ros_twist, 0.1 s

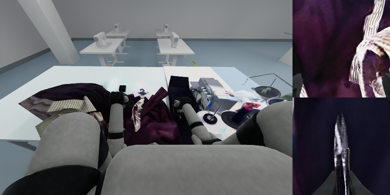R 528 -217 61, 32 -21 -92, 5 -97 24, 14. L 516 211 199, 59 1 -80, 2 -100 0, 89. Base. Camera 64 57 706, 71 0 -70, 0 -100 0

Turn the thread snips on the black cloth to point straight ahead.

right_twist: {linear: {x: -0.021, y: 0.106, z: -0.059}, angular: {x: 0.28, y: 0.13, z: -0.19}}
right_gripper: {position: 0.000}
left_twist: {linear: {x: 0.000, y: 0.000, z: 0.000}, angular: {x: 0.00, y: 0.00, z: 0.00}}
left_gripper: {position: 0.090}
cmd_vel: {linear: {x: 0.000, y: 0.000}, angular: {z: 0.00}}
